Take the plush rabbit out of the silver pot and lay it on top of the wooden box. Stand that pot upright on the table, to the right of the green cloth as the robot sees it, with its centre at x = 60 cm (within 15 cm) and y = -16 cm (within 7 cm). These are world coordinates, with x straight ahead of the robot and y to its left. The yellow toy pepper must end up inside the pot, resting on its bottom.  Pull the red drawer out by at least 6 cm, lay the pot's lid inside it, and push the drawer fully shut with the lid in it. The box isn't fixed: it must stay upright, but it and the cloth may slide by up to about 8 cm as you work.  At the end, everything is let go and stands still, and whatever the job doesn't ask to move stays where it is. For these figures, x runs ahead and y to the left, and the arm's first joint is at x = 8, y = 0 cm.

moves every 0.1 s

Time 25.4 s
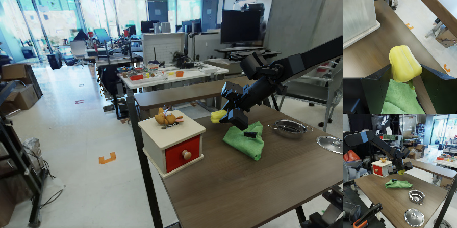C527 R542575386446575539530474592043

R500497502
R499497500
R499497500
R500498501
R500498501
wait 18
R520501505497506500490
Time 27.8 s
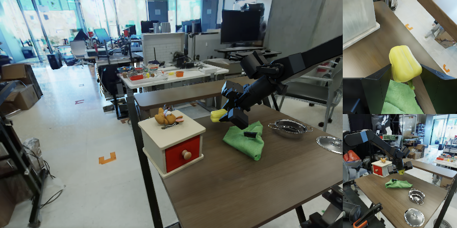C527 R543574386446574539531475592043

R568506511489519499490
R624508511481534498490
R652509500477542498490
R638508484479540499490
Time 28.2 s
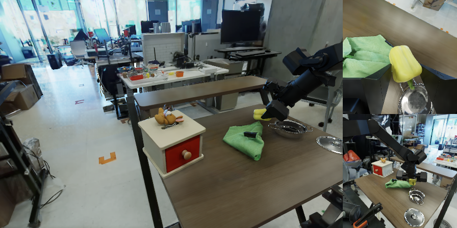C527 R590576388466585540569494572043

R590505481485527500490
R536503488493511500490
R506500497
R497500499
